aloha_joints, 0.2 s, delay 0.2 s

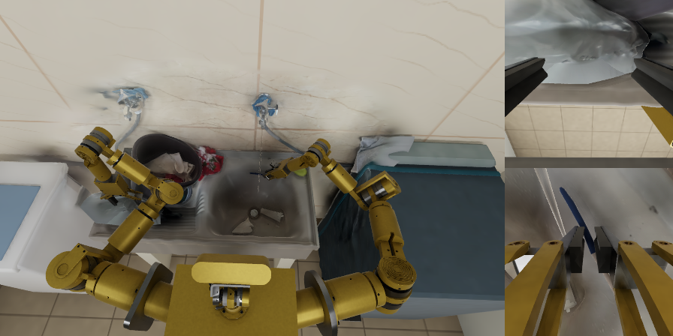R joints -22 65 41 -77 58 84 -1, 575 -105 256, 34 38 -86, 80 -60 5, 12. L joints -7 107 -134 -95 107 135 72, 346 495 328, 0 1 -100, 2 -100 -1, 91. Camera -126 -31 1387, 54 0 -84, 3 -100 2
[-0.129, 1.864, -2.337, -1.654, 1.859, 2.355, 1.256, 1.00, -0.378, 1.131, 0.715, -1.338, 1.012, 1.463, -0.023, 0.13]

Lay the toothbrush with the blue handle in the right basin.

[-0.129, 1.864, -2.337, -1.654, 1.859, 2.355, 1.256, 1.00, -0.456, 1.154, 0.590, -1.691, 0.922, 1.638, 0.388, 0.07]
